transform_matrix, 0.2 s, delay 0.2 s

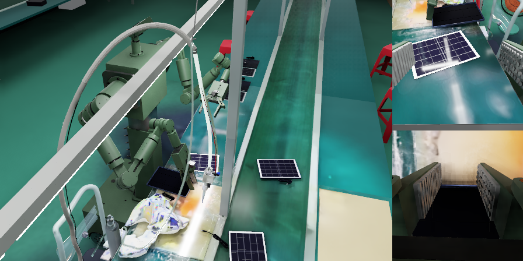R 391 -261 24, 34 0 -94, 0 -100 0, 37. L 331 128 187, -13 -86 -49, -99 14 0, 83. Camera 865 -1539 1277, -28 78 -56, 94 34 0
right matrix: 0.940 0.000 0.341 0.391 0.001 -1.000 -0.004 -0.261 0.341 0.004 -0.940 0.024; gripper: 0.037
left matrix: -0.068 -0.990 -0.125 0.331 -0.485 0.142 -0.863 0.128 0.872 0.002 -0.489 0.187; gripper: 0.083

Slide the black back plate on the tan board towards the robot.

right matrix: 0.940 0.000 0.340 0.378 0.001 -1.000 -0.003 -0.261 0.340 0.003 -0.940 0.023; gripper: 0.040
left matrix: -0.068 -0.990 -0.126 0.331 -0.485 0.143 -0.863 0.128 0.872 0.003 -0.489 0.187; gripper: 0.085
